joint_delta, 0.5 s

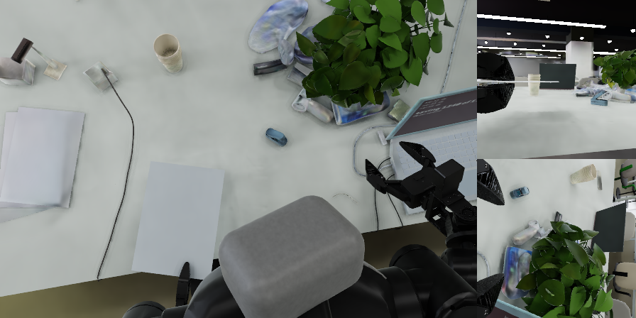R joints 58 -9 -48 -160 -31 44 32, 272 -328 237, 79 24 -57, 28 -96 -1, 92. L joints 72 26 -14 -105 -81 12 63, 72 202 112, 96 -28 -4, -4 1 -100, 1. Camera 156 48 1130, 17 -3 -98, -18 -98 0

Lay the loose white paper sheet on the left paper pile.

L502512497490506506504499
